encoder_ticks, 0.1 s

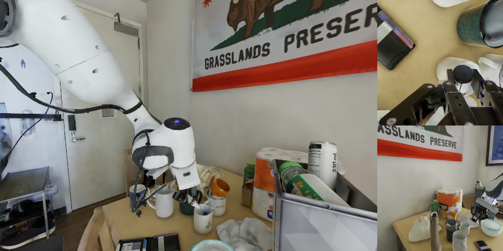R joints -52 18 46 -134 20 163 40, 592 -28 166, 34 29 -90, 86 28 41, 26. Camera 247 -464 517, 62 78 -12, 78 -62 1
1454,2256,2572,527,2277,3900,2506,26

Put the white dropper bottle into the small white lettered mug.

1510,2311,2511,618,2285,3844,2658,0
